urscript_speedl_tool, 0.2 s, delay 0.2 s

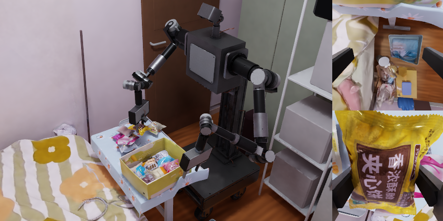R -157 1189 1548, 0 100 0, -49 0 -87, 51. L 117 1128 1115, -18 98 11, 77 7 63, 76. Camera 1316, 0 56 83, 100 0 0

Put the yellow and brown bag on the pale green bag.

speedl(in_tool([0.011, -0.093, 0.001, -0.02, 0.02, -0.02]), a=5) # right
rq_move(102) # right
speedl(in_tool([0.000, 0.000, 0.000, 0.00, 0.00, 0.00]), a=5) # left
rq_move(20) # left
